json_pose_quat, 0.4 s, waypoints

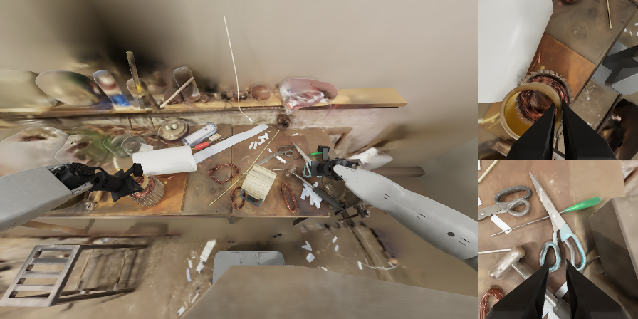R 526 -308 61, 50 -3 -87, -6 -100 0, 27. L 389 473 142, 20 -28 -94, -84 -54 -1, 10. Base. Camera 160 62 726, 54 1 -84, 0 -100 -1
{"right": {"position": [0.526, -0.308, 0.061], "rotation": [0.009, 0.966, -0.029, 0.257], "gripper": 0.027}, "left": {"position": [0.389, 0.473, 0.142], "rotation": [0.078, 0.864, -0.472, 0.157], "gripper": 0.010}, "base": [0.000, 0.000, 0.000]}

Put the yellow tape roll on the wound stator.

{"right": {"position": [0.526, -0.308, 0.060], "rotation": [0.009, 0.967, -0.030, 0.254], "gripper": 0.026}, "left": {"position": [0.385, 0.464, 0.125], "rotation": [0.076, 0.864, -0.472, 0.159], "gripper": 0.024}, "base": [-0.001, 0.000, 0.000]}
